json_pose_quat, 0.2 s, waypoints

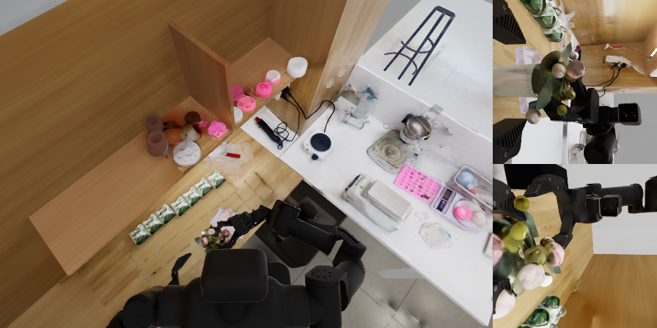R 202 110 124, -45 85 -26, 88 47 1, 64. L 140 152 110, 81 -57 -16, -58 -82 0, 92. Camera 64 -39 1214, 41 0 -91, -2 -100 -1
{"right": {"position": [0.202, 0.110, 0.124], "rotation": [0.519, -0.404, -0.684, -0.315], "gripper": 0.064}, "left": {"position": [0.140, 0.152, 0.110], "rotation": [0.198, 0.726, -0.230, 0.617], "gripper": 0.092}}

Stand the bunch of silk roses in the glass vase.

{"right": {"position": [0.203, 0.109, 0.120], "rotation": [0.517, -0.408, -0.684, -0.313], "gripper": 0.024}, "left": {"rotation": [0.197, 0.726, -0.231, 0.618]}}
